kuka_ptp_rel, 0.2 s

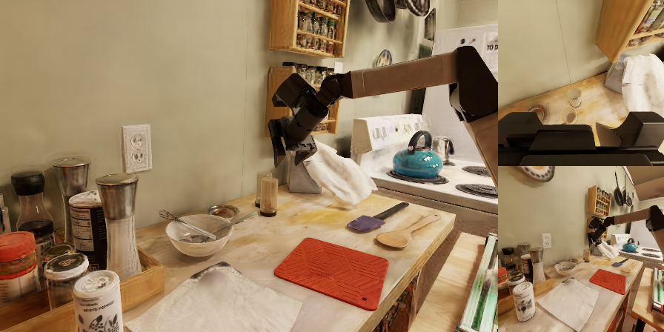R joints 20 120 109 -38 34 30, 521 107 157, 70 -33 -63, -41 -91 3, 61. Camera 59 759 336, 66 -71 -23, -73 -68 3

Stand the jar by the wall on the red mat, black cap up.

PTP_REL {A1 0.65, A2 1.92, A3 2.39, A4 -0.26, A5 2.13, A6 1.48}
GRIP(66.6)
